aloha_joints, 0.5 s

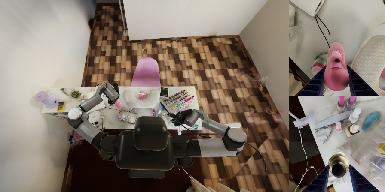R joints -42 -109 60 -140 -88 41 -113, 230 -260 157, 12 33 -94, 94 -34 0, 41. L joints -76 77 -64 -105 85 87 -16, 392 288 206, 10 14 -98, 84 -55 1, 43. Camera 26 -4 1234, 38 2 -92, 2 -100 -1
[-1.325, 1.338, -1.112, -1.829, 1.483, 1.516, -0.278, 0.41, -0.740, -1.897, 1.041, -2.449, -1.528, 0.719, -1.967, 0.40]

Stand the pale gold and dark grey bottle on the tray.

[-1.316, 1.323, -1.122, -2.081, 1.462, 1.534, -0.588, 0.29, -0.736, -1.901, 1.044, -2.451, -1.527, 0.706, -1.971, 0.13]
